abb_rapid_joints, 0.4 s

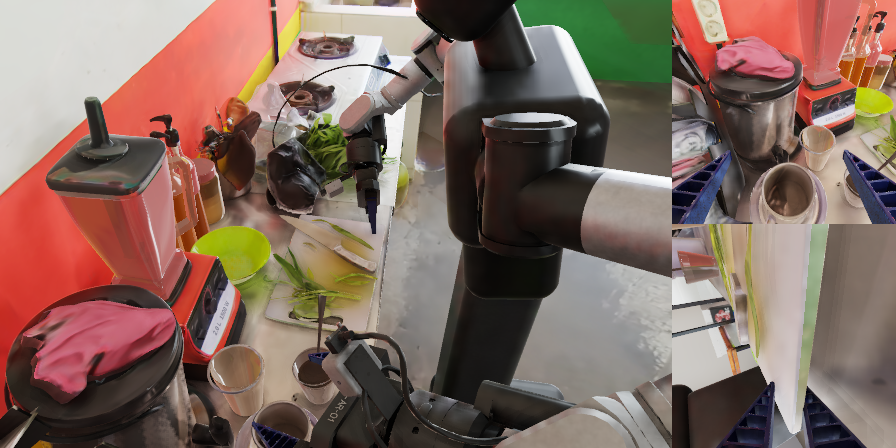R joints -28 -69 60 -79 37 -67 58, 200 -194 31, -15 86 -50, 1 -50 -87, 23. L joints 87 59 49 -124 11 -41 32, 246 409 303, 88 -39 -28, -41 -91 -1, 103. Camera 138 718 823, 12 -75 -64, -99 -16 -1
T_ROB_R: MoveAbsJ [-27.8,-68.9,59.6,-79.4,36.7,-66.8,57.7], vmax, fine, tool0;
T_ROB_R: g_MoveTo 23.1;
T_ROB_L: MoveAbsJ [86.7,59.3,49.3,-124.3,10.6,-41.2,31.9], vmax, fine, tool0;
T_ROB_L: g_MoveTo 103.4;

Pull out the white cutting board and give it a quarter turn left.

T_ROB_R: MoveAbsJ [-28.5,-68.4,59.8,-78.1,37.2,-67.3,57.8], vmax, fine, tool0;
T_ROB_R: g_MoveTo 10.7;
